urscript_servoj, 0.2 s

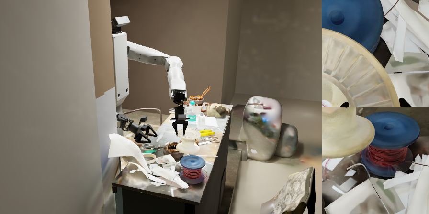R joints 31 -3 -4 125 -5 -25 0, 444 -253 184, 93 -2 -37, -2 -100 -2, 89. L joints 75 14 -98 -80 82 47 -4, 600 -211 215, 19 -45 -87, -91 -42 1, 37. Camera 1002 -1657 928, -32 88 -34, 94 34 0
servoj([0.5430, -0.0522, -0.0617, 2.1806, -0.0919, -0.4437, -0.0020]) # right
rq_move(2) # right
servoj([1.3176, 0.2454, -1.7136, -1.3968, 1.4281, 0.8173, -0.0731]) # left
rq_move(151) # left

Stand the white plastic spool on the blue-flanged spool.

servoj([1.3276, 0.2236, -1.7168, -1.3688, 1.4197, 0.8167, -0.0595]) # left
rq_move(255) # left
